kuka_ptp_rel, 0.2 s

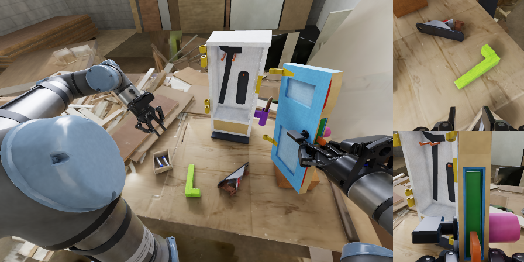R joints -23 -31 -152 -27 44 24, 395 -211 351, 90 27 -35, 28 -96 -2, 25. L joints -64 -101 -91 -105 68 150, 496 289 233, -22 -52 -83, -88 46 -6, 35. Camera 73 6 734, 65 19 -74, 17 -98 -10

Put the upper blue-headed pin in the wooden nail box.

R: PTP_REL {A1 -11.92, A2 -7.71, A3 7.39, A4 -14.25, A5 11.51, A6 -0.36}
R: GRIP(0.2)
L: PTP_REL {A1 0.76, A2 -0.38, A3 3.74, A4 -7.18, A5 -3.60, A6 -2.03}
L: GRIP(35.4)
